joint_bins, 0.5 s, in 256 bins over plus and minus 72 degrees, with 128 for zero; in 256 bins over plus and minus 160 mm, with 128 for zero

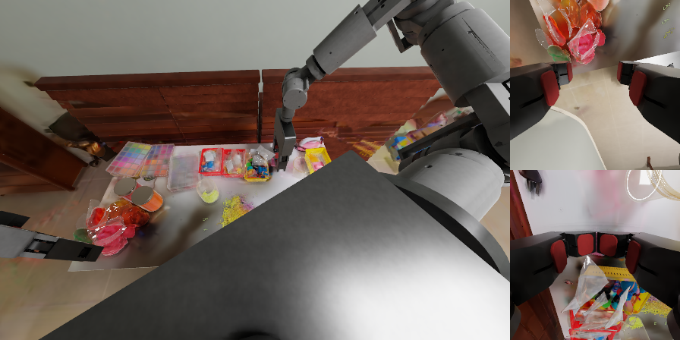R joints 12 64 121 91 107 -38 -13, 484 -394 1, 0 0 -100, -89 45 0, 1. L joints -158 -65 139 -111 -80 127 -33, 447 372 216, -1 2 -100, -71 -70 -1, 106. Torso joints 516. Base. Head -32 58. Camera 131 -31 726, 44 -28 -85, -53 -85 0

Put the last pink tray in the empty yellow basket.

116 125 143 104 134 113 103 0 128 128 128 128 128 128 128 255 128 128 128 128 128 128
